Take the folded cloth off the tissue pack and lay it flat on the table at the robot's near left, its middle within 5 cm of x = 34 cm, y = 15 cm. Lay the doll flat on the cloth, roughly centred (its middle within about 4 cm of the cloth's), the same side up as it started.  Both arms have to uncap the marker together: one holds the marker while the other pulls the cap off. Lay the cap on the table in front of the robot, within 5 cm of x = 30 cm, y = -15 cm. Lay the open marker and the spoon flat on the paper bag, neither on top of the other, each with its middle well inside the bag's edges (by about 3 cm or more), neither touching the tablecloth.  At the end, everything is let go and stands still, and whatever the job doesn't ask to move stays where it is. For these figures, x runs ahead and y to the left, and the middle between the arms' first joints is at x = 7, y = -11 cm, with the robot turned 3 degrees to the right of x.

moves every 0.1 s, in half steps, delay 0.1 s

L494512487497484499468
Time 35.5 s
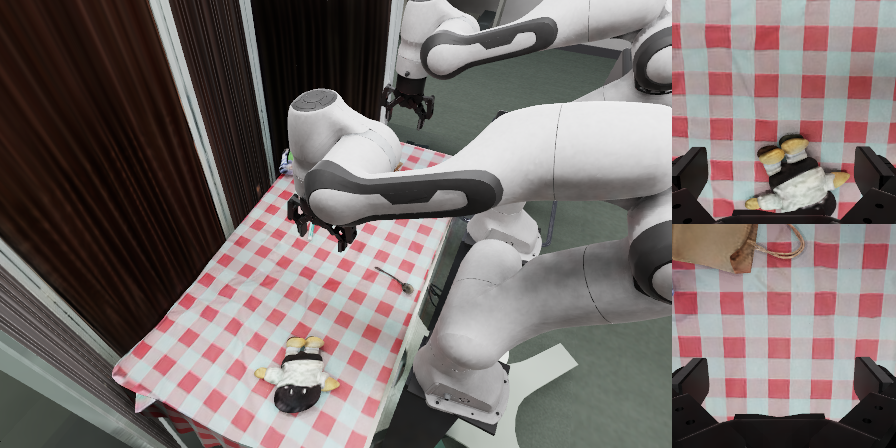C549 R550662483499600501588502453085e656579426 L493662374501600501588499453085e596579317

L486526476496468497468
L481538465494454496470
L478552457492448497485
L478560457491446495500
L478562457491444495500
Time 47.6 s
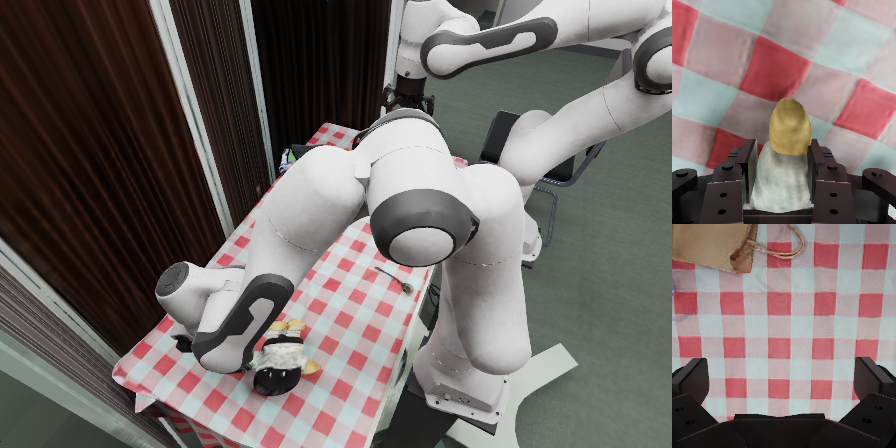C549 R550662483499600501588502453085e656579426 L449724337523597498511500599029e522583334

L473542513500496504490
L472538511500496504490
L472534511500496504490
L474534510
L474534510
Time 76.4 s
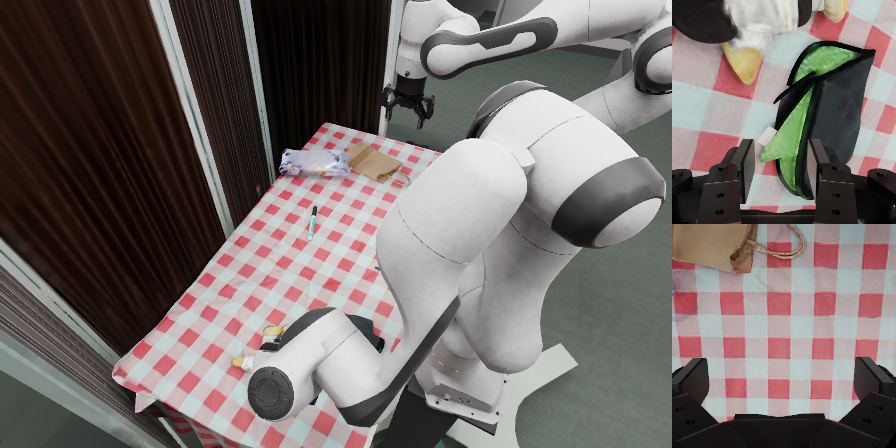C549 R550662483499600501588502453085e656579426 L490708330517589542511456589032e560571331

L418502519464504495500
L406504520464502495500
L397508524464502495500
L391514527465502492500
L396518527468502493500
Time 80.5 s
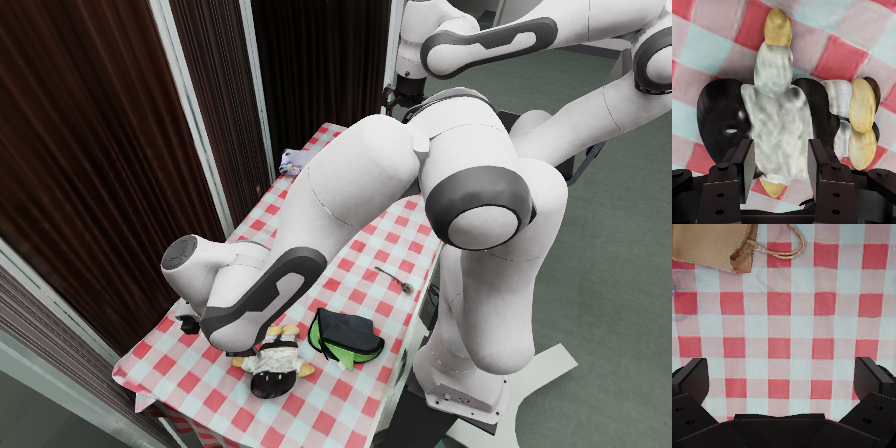C549 R550662483499600501588502453085e656579426 L455708339521598498509500600032e537575334

hold
hold
hold
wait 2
L479522499500498500520
L463544496500496500520
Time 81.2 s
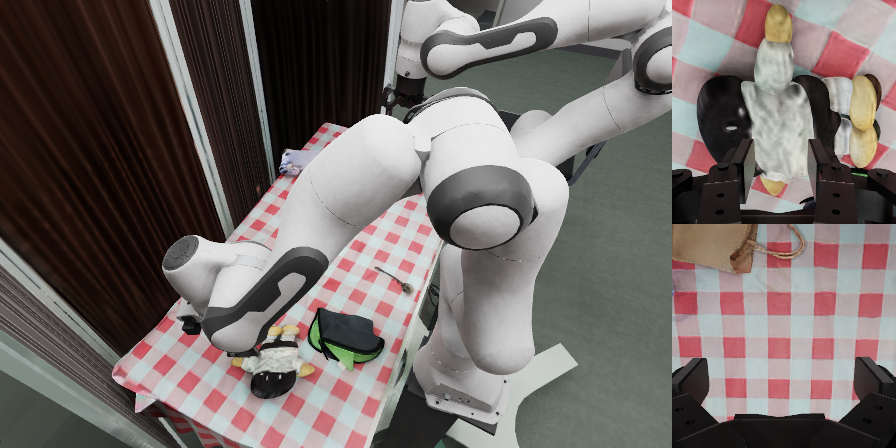C549 R550662483499600501588502453085e656579426 L455708339521598498509500600034e536576334

L449570495500494500519
L438592496500492500507
L437596497499492498500
L445594500
L453584500
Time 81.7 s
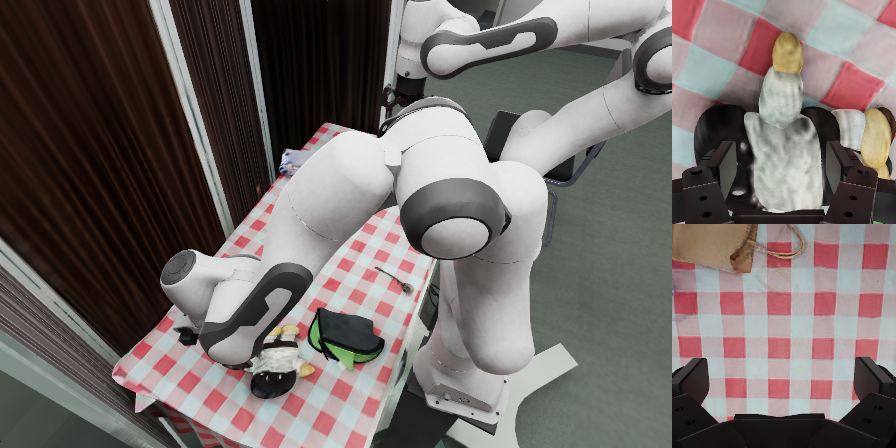C549 R550662483499600501588502453085e656579426 L450719338520598499505500600053e528579333

L461572503
L468554502
L473546504
L475538503
L478536504
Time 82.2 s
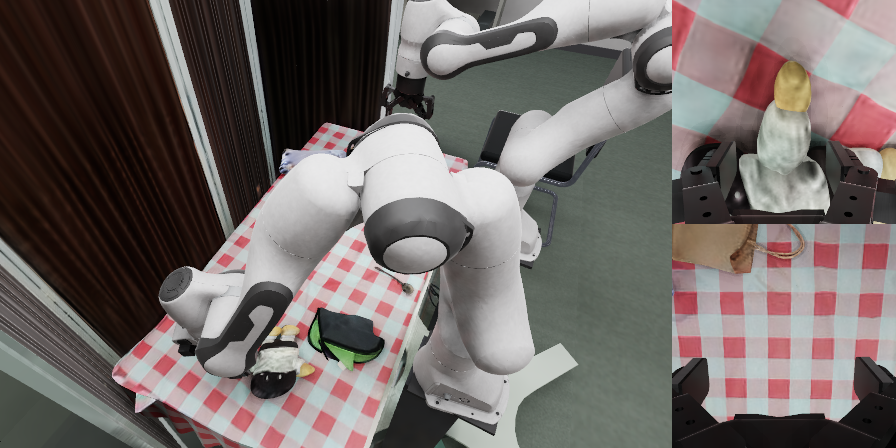C549 R550662483499600501588502453085e656579426 L448727338521598500504499600053e520584332

L479532503
L479532503
L479534503
L478536504
L478536504
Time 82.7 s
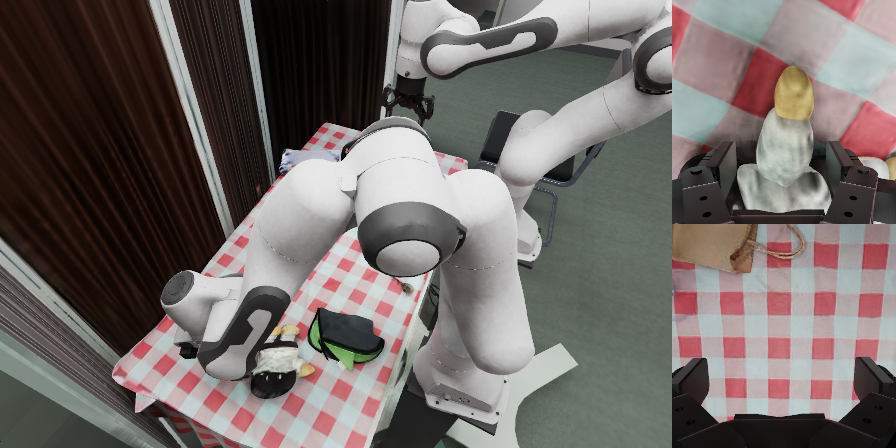C549 R550662483499600501588502453085e656579426 L448729338521598500504499600053e519585332

L478532504
L479528503
L479522503
L479520503
L479518503
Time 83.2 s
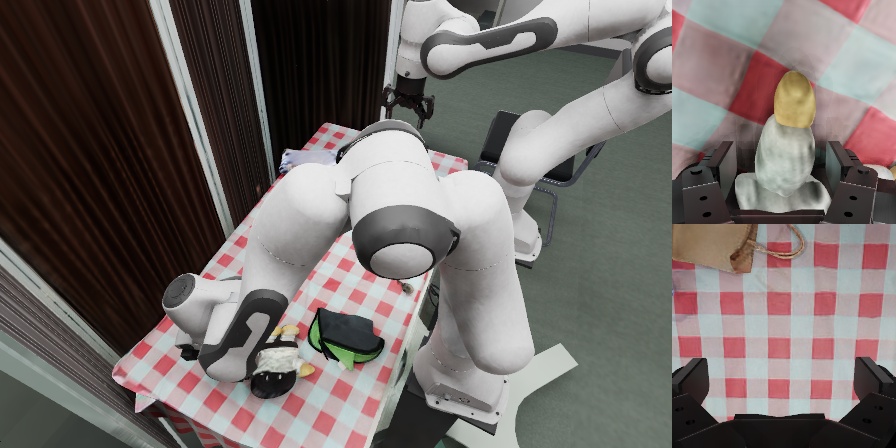C549 R550662483499600501588502453085e656579426 L448731338521598500504499600053e517586332

L479518503
L482518504
L486516504
L492510502
L497504499
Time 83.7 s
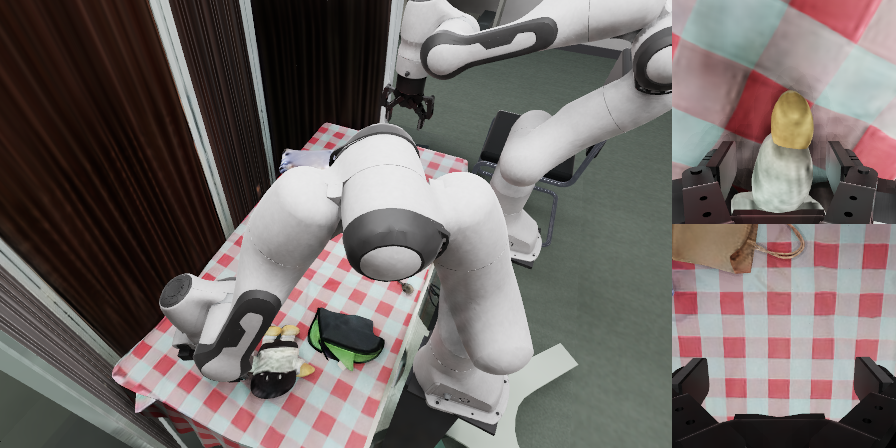C549 R550662483499600501588502453085e656579426 L445734338521598499504500600053e514588333

hold
L502492499
L502492499
L504492500
L504492500
L504492500
L504494500
L504494500
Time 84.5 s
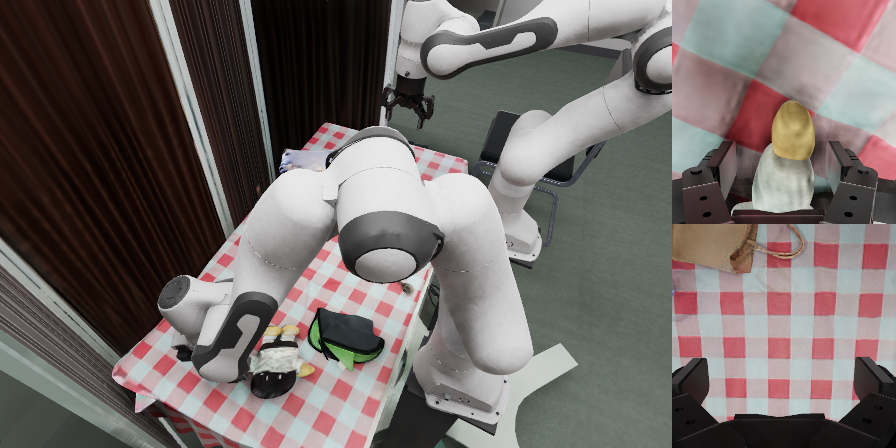C549 R550662483499600501588502453085e656579426 L444734338521598499504500600053e513589333

L506496499
L507498501
L509498500
L509500500
L507500501501500497460
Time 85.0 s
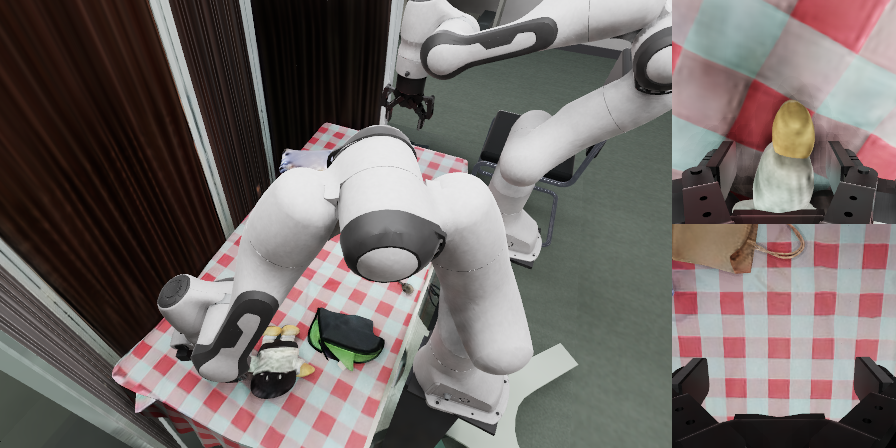C549 R550662483499600501588502453085e656579426 L444734338521598499504500600053e514588333

L504500500502500499460
L503498501500500500460
L500498500500500500464
L501500502500500500471
L500500500500500500471
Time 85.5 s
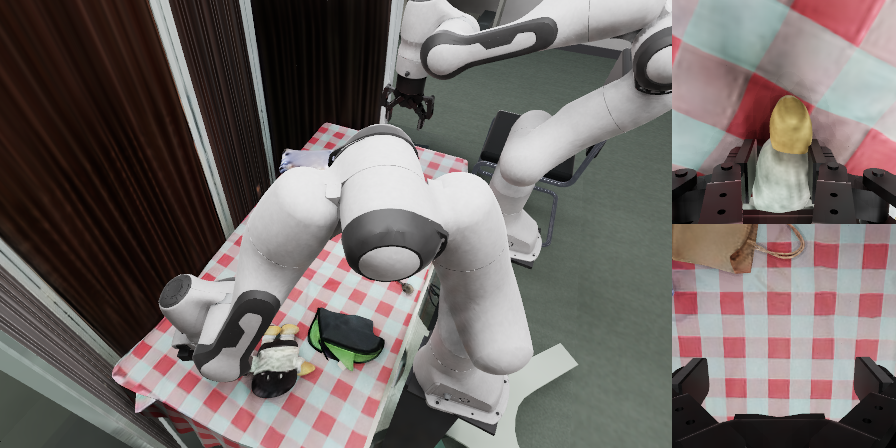C549 R550662483499600501588502453085e656579426 L445734338521598499504500600029e515588333

L498500501500500500471
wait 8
L498470501500502500490
L501440502
L517410508502506499490
L533390513502508499490
L558402524502510499490
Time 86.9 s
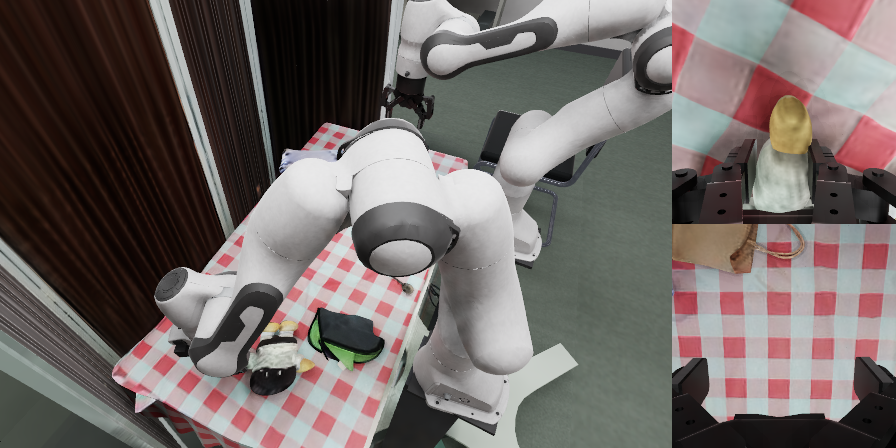C549 R550662483499600501588502453085e656579426 L445727338521598498505501600029e519585333

L581424531502510499490
L590448533504510500490
L598472535504510500490
L602484538506508499490
L604492542506506499490
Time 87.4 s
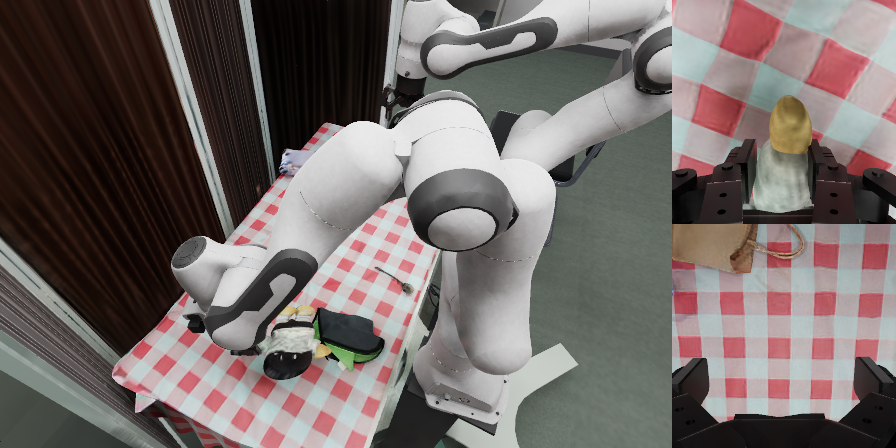C549 R550662483499600501588502453085e656579426 L457714342521598495510502599029e534576335

L575496533507504501490
L573498532505504502490
L575502533506504504490
L585504540506504504490
L568504532506502504490
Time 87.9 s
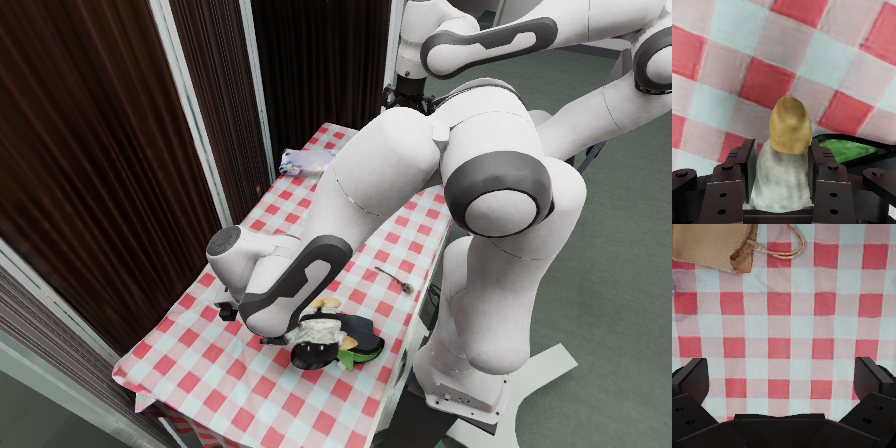C549 R550662483499600501588502453085e656579426 L472713348523597495514502599029e545573337

L571510533504502505490
L573516534504502505490
L563518530504502505490
L549520525504502505490
L531520519
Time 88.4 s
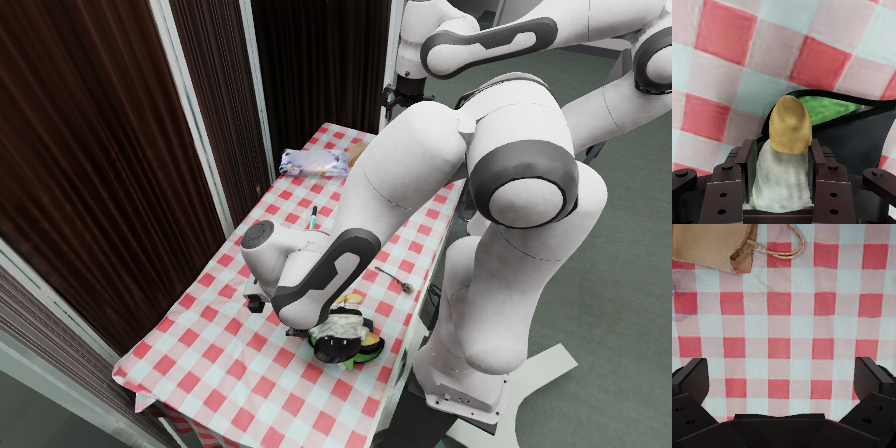C549 R550662483499600501588502453085e656579426 L486716353522597494518502598029e552572338

L516526515
L509536514
L504544514
L501550513
L501550513
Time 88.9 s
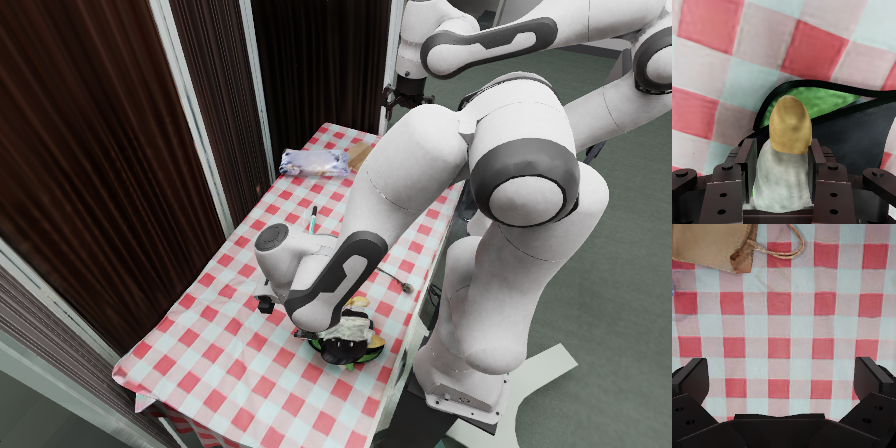C549 R550662483499600501588502453085e656579426 L488720353520598495519501598029e552572338

L500542513
L499538512
L496534511
L495530509
L495530509
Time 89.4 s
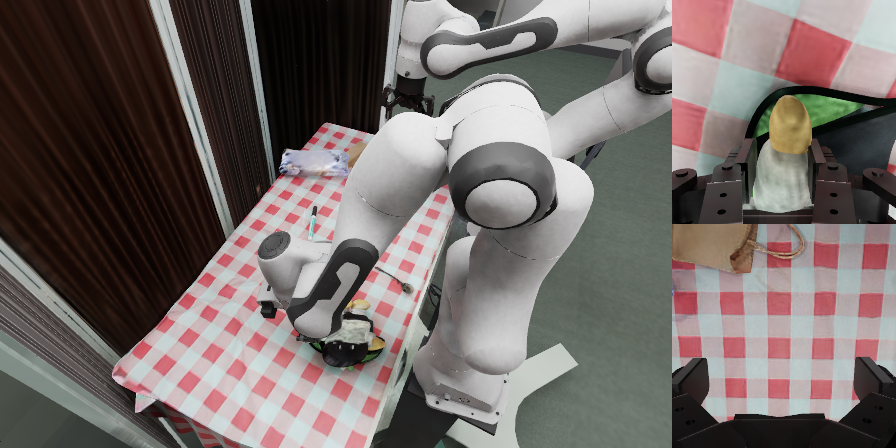C549 R550662483499600501588502453085e656579426 L488725354520598496518500598029e547573339

L494532507
L494532507
L494528507
L494522505
L494518505
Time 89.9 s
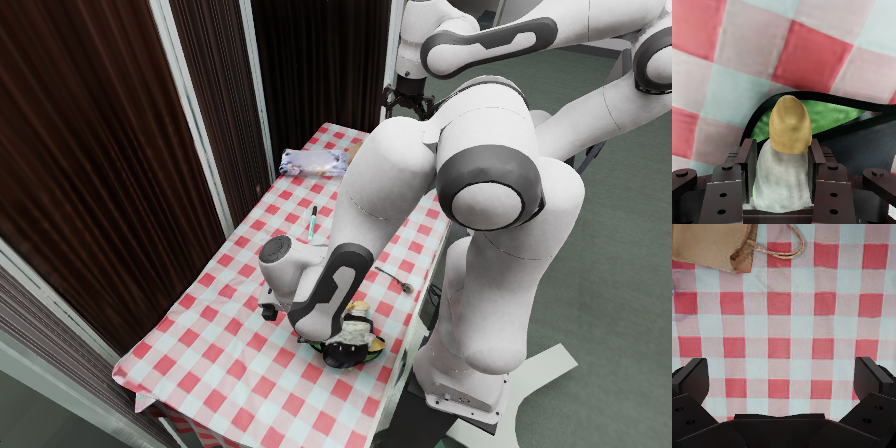C549 R550662483499600501588502453085e656579426 L489728354521598496518500598029e544573339

L491514504
L491514504
L491514504
L493514503
L495510503
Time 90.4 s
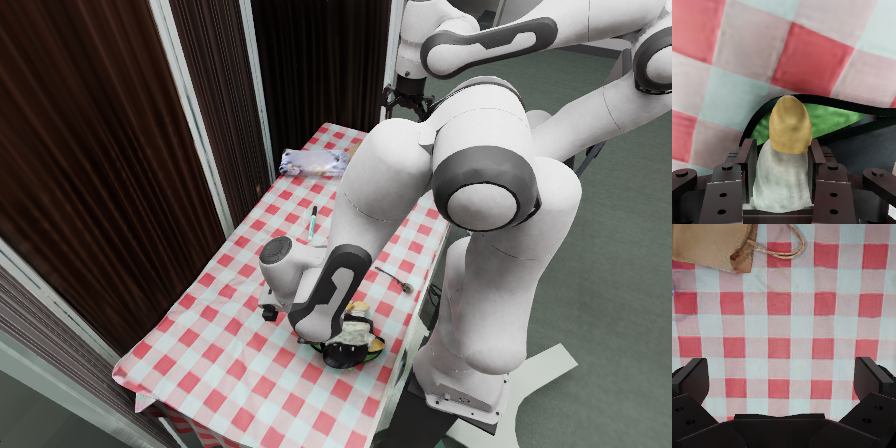C549 R550662483499600501588502453085e656579426 L488729354520598496517500598029e542574339

L495506503
L495502503
L496498500
hold
hold
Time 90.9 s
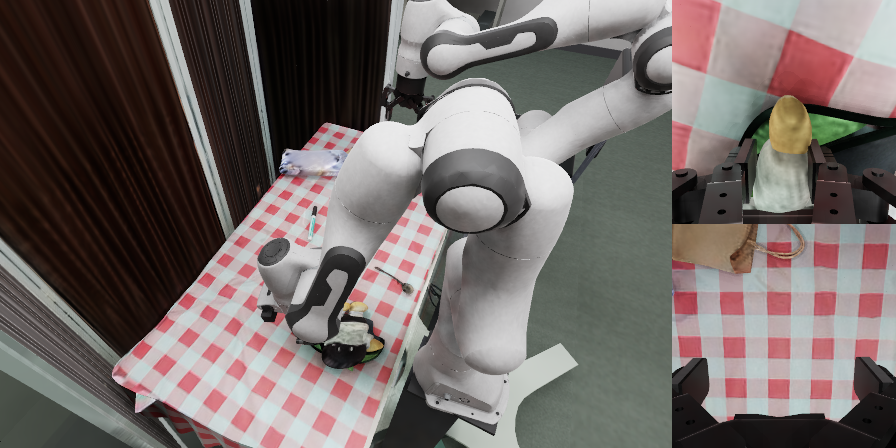C549 R550662483499600501588502453085e656579426 L487730355520598497517500598029e540575339

L502498499
L504498498
L504498498
L504498498
L504498498
L504498498
R498514477500490500460 L504498498500502500519
R497526455500480500460 L504498498500502500519
R494540430500468500460 L504474498500502500519
R491548416501462502472 L504452498502502499513
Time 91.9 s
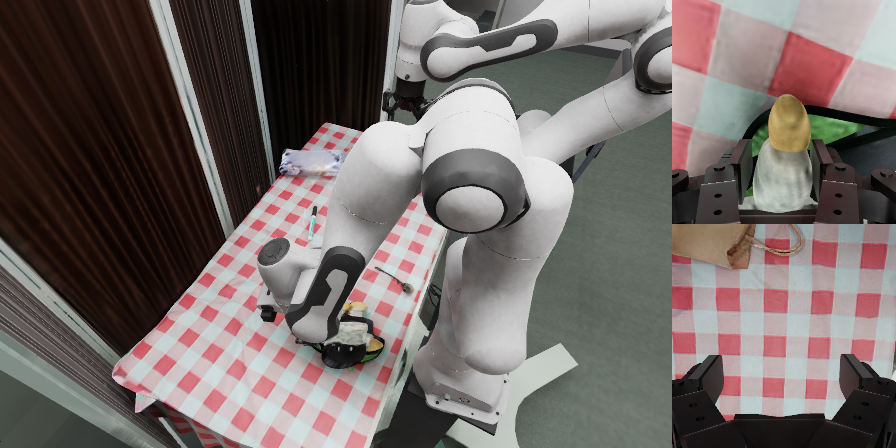C549 R550665479501600501591500459054e656579427 L487730355520598496517500598047e542574339

R490546418500464504486 L502438499
R491546416498464505500 L500418504512508501500
R493544415497462508500 L497408512523514502500
R494540421497464508500 L499410516530518503500
R495542418497464508500 L496410524535520504500
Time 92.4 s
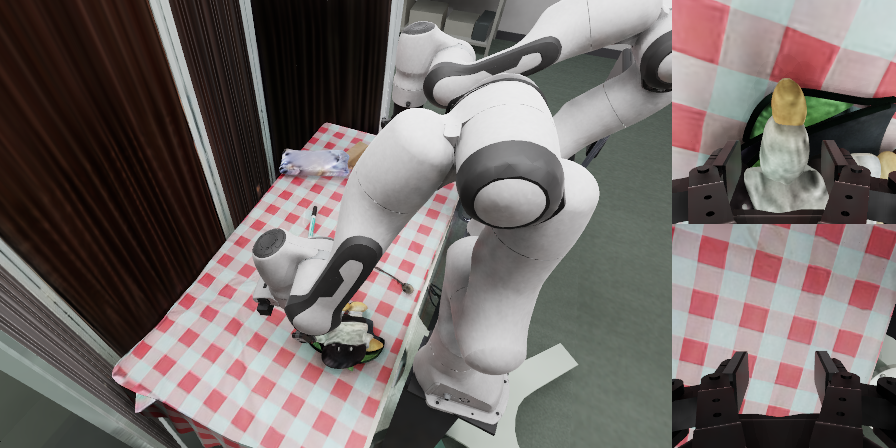C549 R548674464502600502598498482040e658580430 L486719355520598501522495597048e552572338

R493544415496464506500 L496410533537520504500
R493540419496466506500 L496418539537520503500
R492542417496464506500 L491416551537520503500
R489544417496462506500 L485414562539522504500
R489544421495464504500 L480418567537522504500
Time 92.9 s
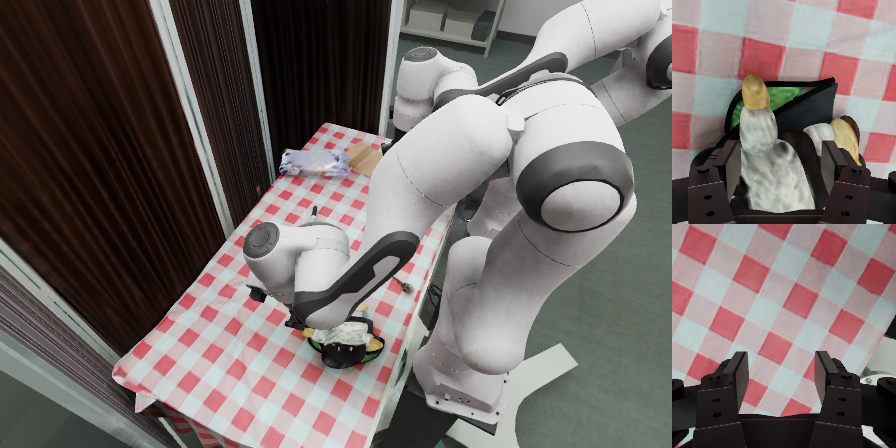C549 R548682450501600502600499504040e659580434 L485704360520597517533478592048e565571335

R489548421496466502500 L477420573537522504500
R487550420496466502500 L474422576537520503500
R484552419496464500500 L472424582538520502500
R486540438496474500500 L479442563531516501500
R487542435496472500500 L486462544522512501500
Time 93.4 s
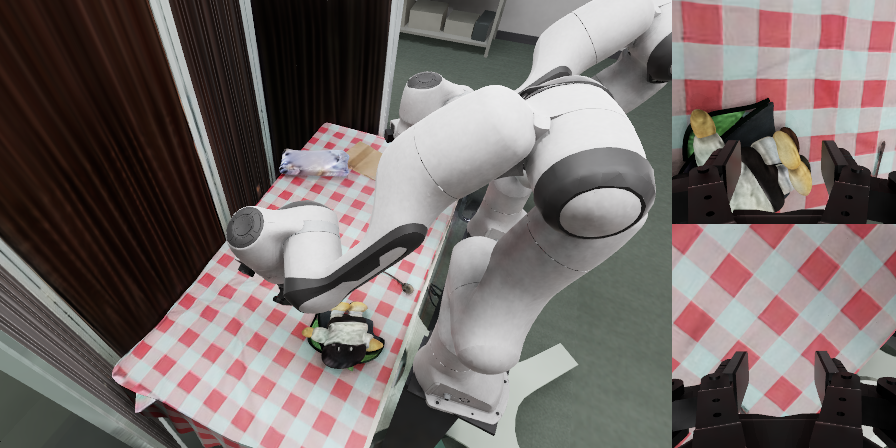C549 R547689436500600503597500525040e656578438 L481692370521593531543463582048e568571334

R486546427494470501500 L493480528516506501500
R486548423494468501500 L497490521513504500500
R487554416495466498500 L499492521513504500500
R487556411495464498500 L498492519513504500500
R487554416495466498500 L498494514509504500500
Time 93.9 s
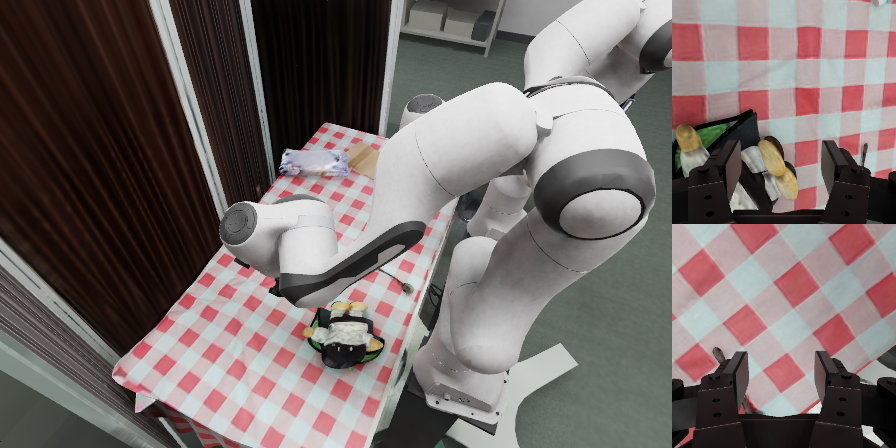C549 R546697424499600503590500544040e648575440 L480690373521591535545460579048e568571333

R485554412494464496500 L498496510
R483552413494464496500 L496498506
R480548415494466496500 L497498504
R481536432494476496500
R483532440494480496500
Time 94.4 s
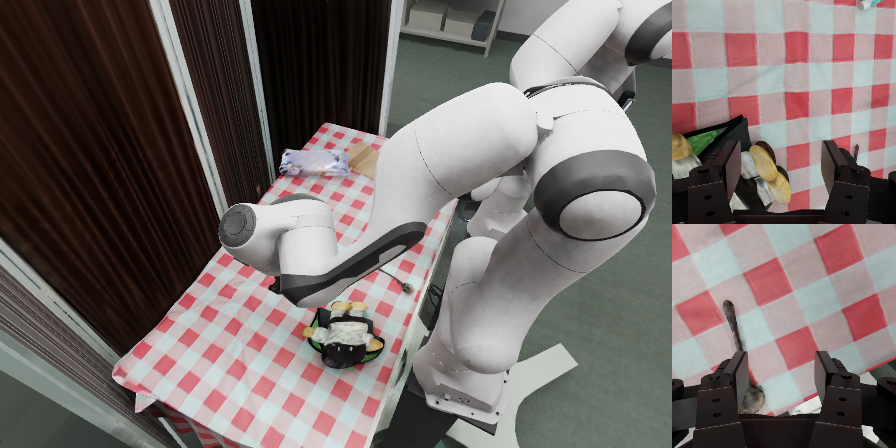C549 R546705413499600503579499561040e637572439 L480689374521591536546458578048e568571333

R482526447495482498500
R483524450496484500500
R485522454496486500500
R486520460497486499500
R486518465497488499500
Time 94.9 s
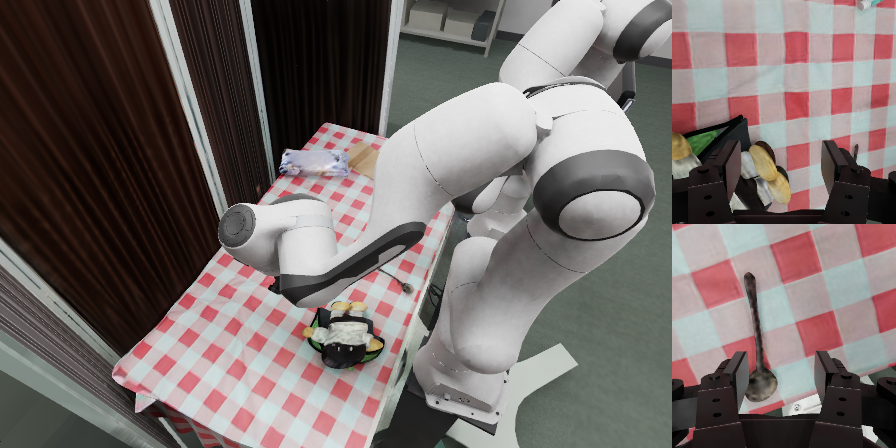C549 R545709405500600502572499569040e628571438 L480689374521591536546458578048e568571333

R485516467497488499500
R484516470497490499500
R485516472497490499500
R485514474498490501500
R486512480498492501500
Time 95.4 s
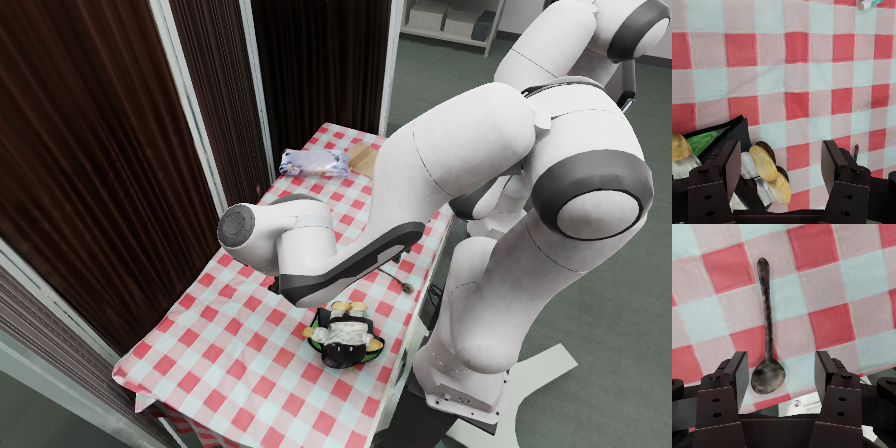C549 R545711402501600501569499572040e625571437 L480689374522591536546458578048e568571333

R488508484498494501500
R488506488
R486506489
R486504489
R486504489
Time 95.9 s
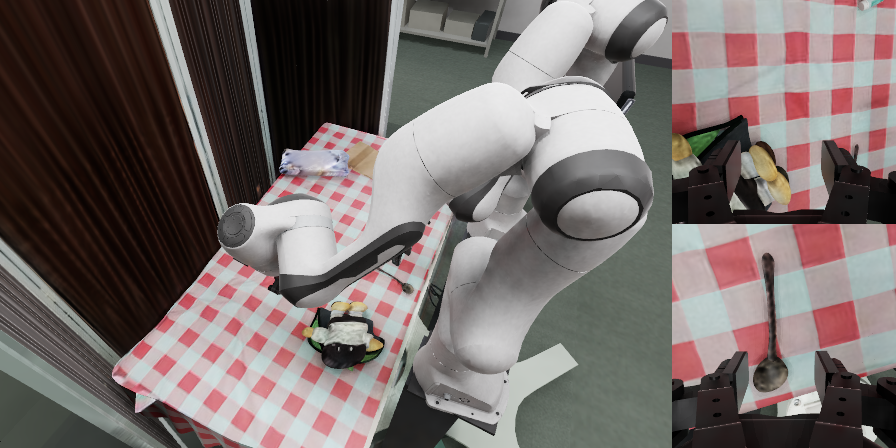C549 R544711401501600501568499573040e623571436 L480689374522591536546458578048e568571333

R489506490
R492506493
R496504497
hold
hold
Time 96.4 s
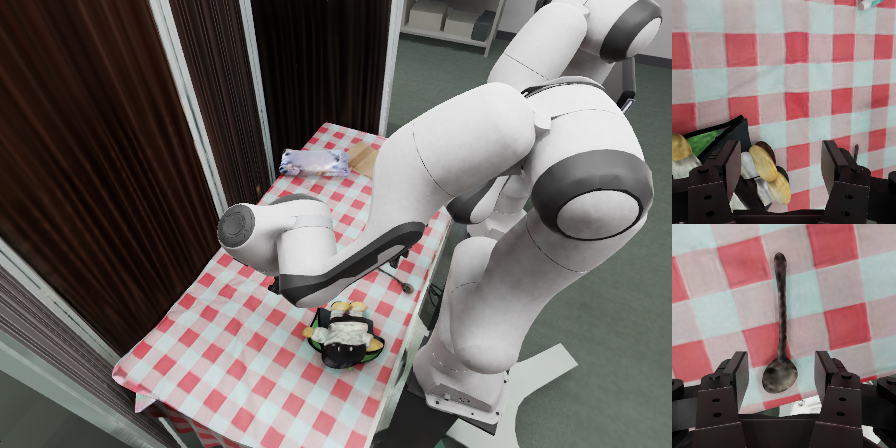C549 R543712399501600500567500574040e620571436 L480689374522591536546458578048e568571333

R499496503
R499496503
R499496503
R500496504
R502498504
R502498504
R502498504
R502498504
R502526504
R502556504
R502556504
R505574502501502497500
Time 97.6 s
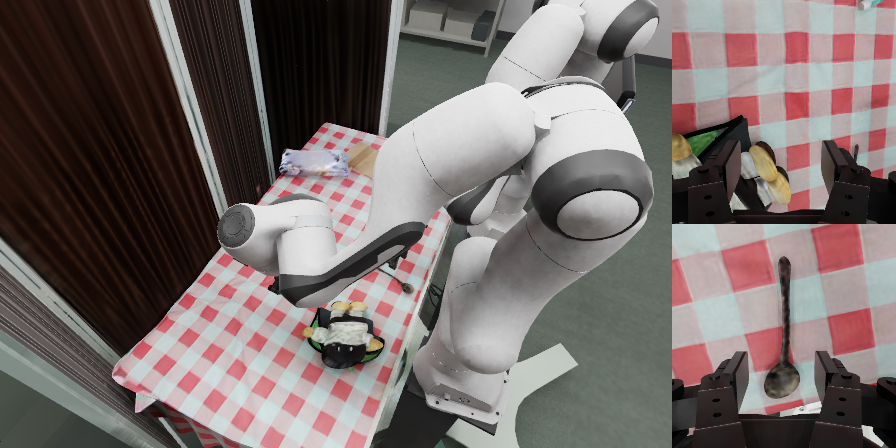C549 R542715400499600500566501575040e617572435 L480689374522591536546458578048e568571333

R504576500
R502574499
R503564496
R503554496498504496500
R500544496
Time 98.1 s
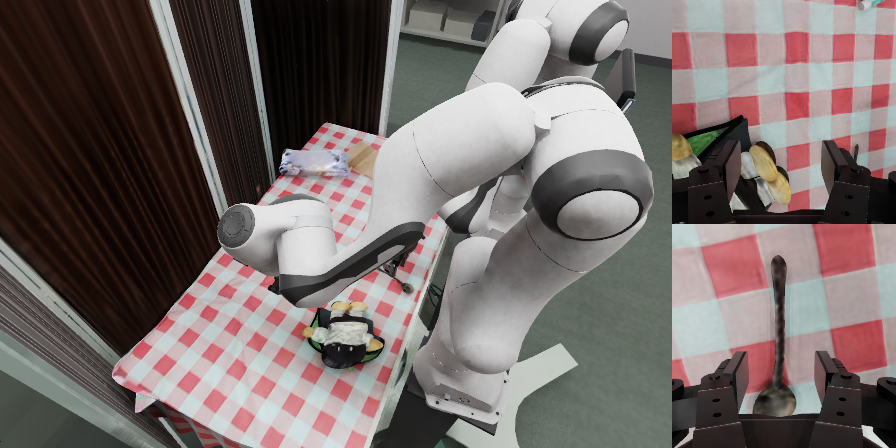C549 R543725400499600501565500576040e606573434 L480689374522591536546458578048e568571333

R497538495
R496530495
R495528494
R495528494
R494528492
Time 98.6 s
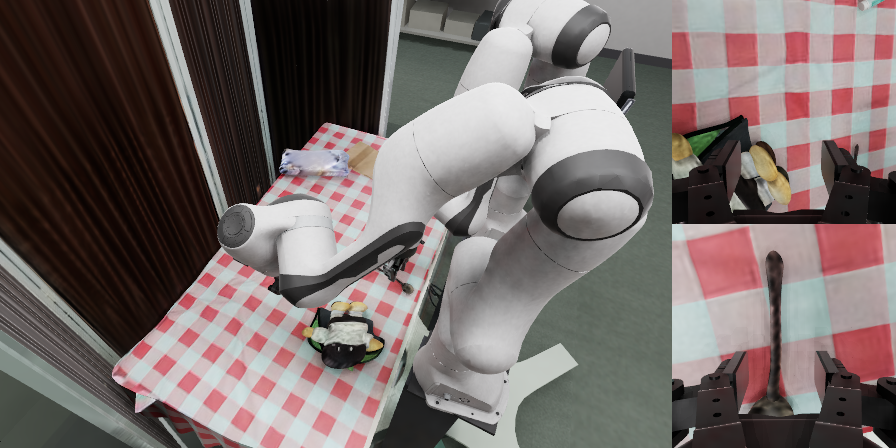C549 R543730401499600501565500576040e599575434 L480689374522591536546458578048e568571333

R496530491
R498526490
R498520490
R498516490
R498512490
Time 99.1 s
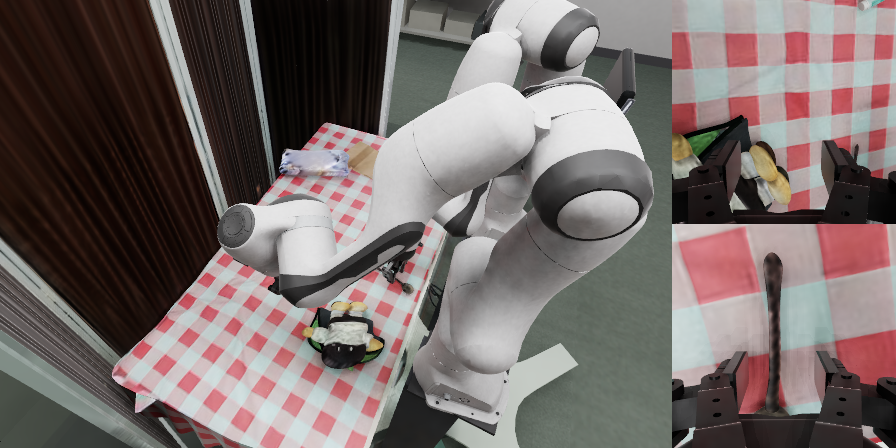C549 R543732401500600501565499576040e595576434 L480689374522591536546458578048e568571333

R498510490
R498510490
R498510490
R499508494
R498506496
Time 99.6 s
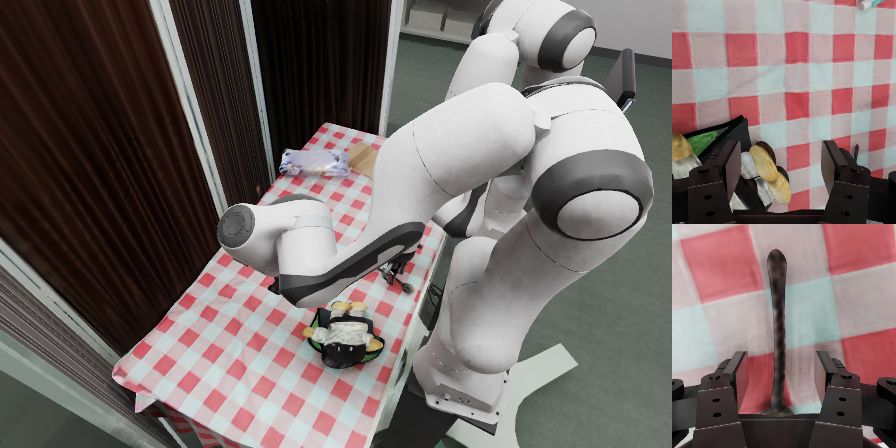C549 R543733400500600501566500575040e594577433 L480689374522591536546458578048e568571333

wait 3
R501496502
R501496502
R501496502
R501496502
R501496502
R501496502
R501496502500498500460
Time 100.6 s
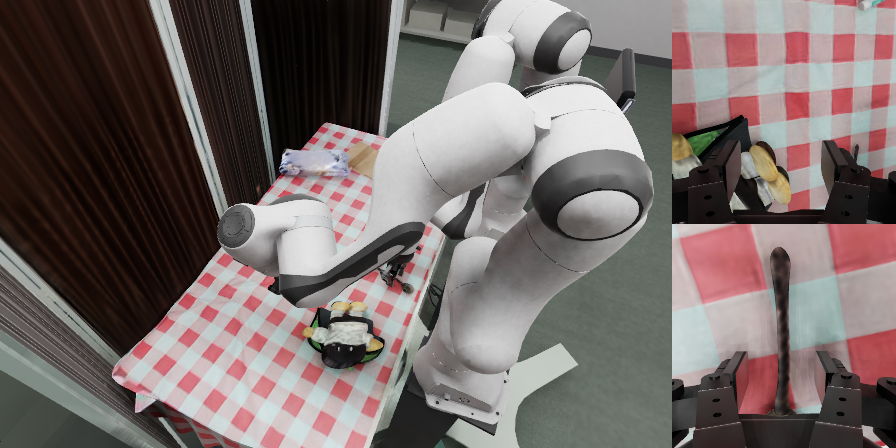C549 R542734399500600500567499575040e593577433 L480689374522591536546458578048e568571333

R501496502500498500460
R501496502500498500461
R501496502500498500476
R503496501500498500490
R503496501500500500490
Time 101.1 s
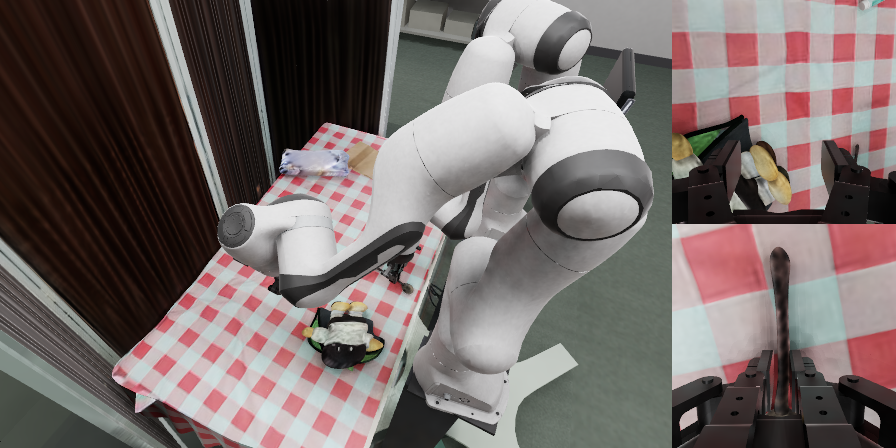C549 R542734399500600500566500575010e593577433 L480689374522591536546458578048e568571333

R502496504500500500490
R502498504
R502498504
R503500505
R504500505
R504500505
R504500503
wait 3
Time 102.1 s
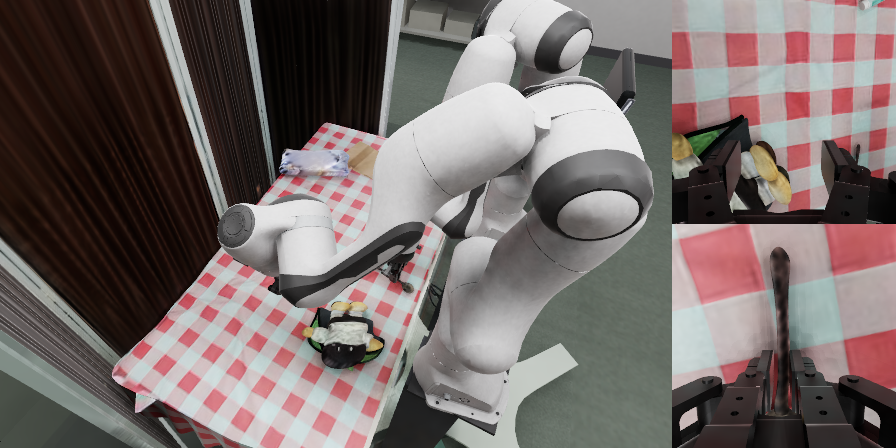C549 R543734400500600500566500575010e594577434 L480689374522591536546458578048e568571333

hold
R500468500
R501438502
R499406522
R498386543502496504490
R498398572504496505490
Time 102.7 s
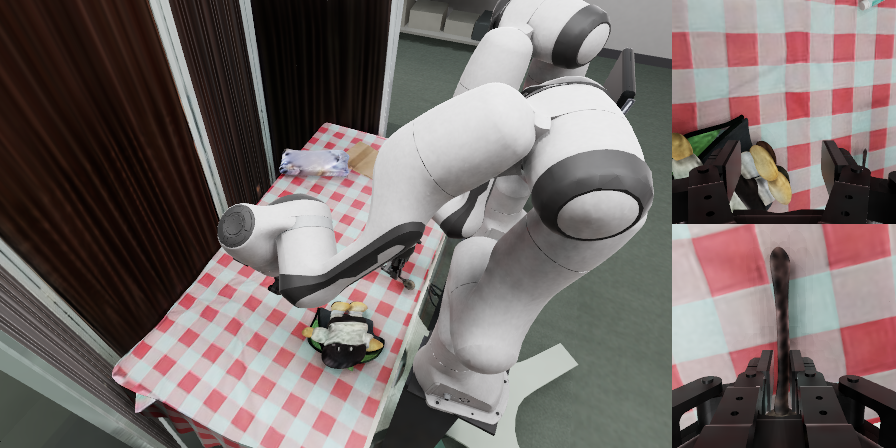C549 R542725401502600499566499575010e604574434 L480689374522591536546458578048e568571333

R501420588504498505490
R504444593
R504468598
R501484597
R499492598499500498490
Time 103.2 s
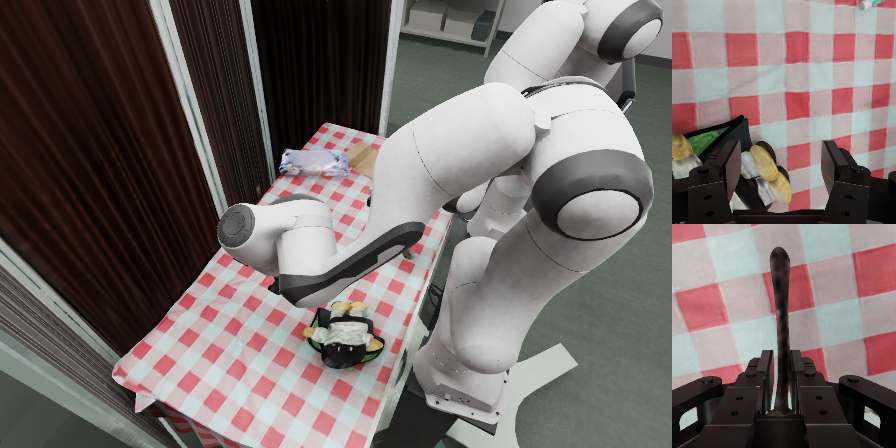C549 R542713417500600501565500576010e623571437 L480689374521591536546458578048e568571333

R498498572
R498498572
R498498576
R497496588500498500490
R497496574
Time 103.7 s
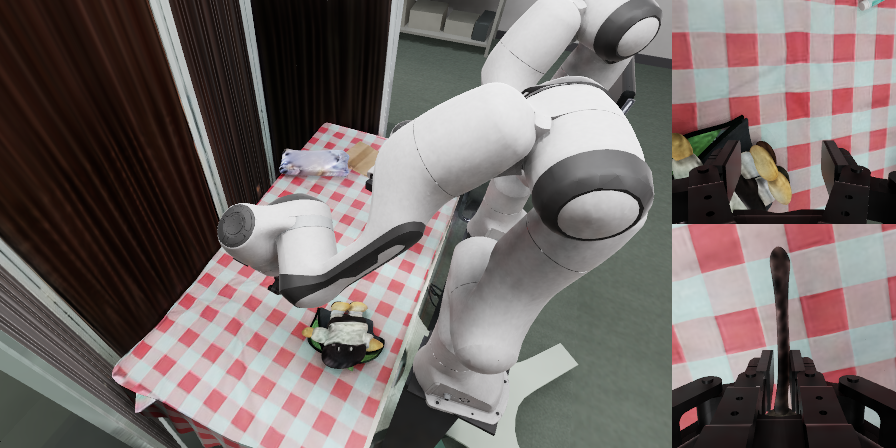C549 R542713431500600499566500575010e626571439 L480689374521591536546458578048e568571333

R497494579
R497496583504496500490
R496496595504496500490
R497496579504496500490
R497498583504496500490
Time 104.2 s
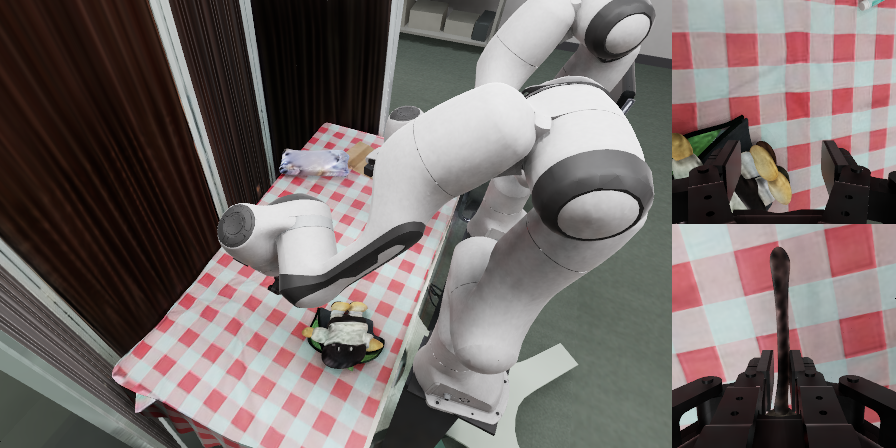C549 R542713445500600498566502575010e626571441 L480689374521591536546458578048e568571333

R496498586506496499490
R495498597506496499490
R494498580504496500490
R489498585
R485498591
